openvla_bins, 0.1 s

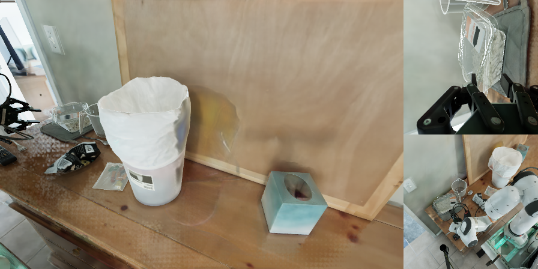R -674 -76 799, 48 -6 87, -27 94 21, 44. Camera 525, 5 -82 -56

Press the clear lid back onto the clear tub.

128 128 128 128 128 128 129
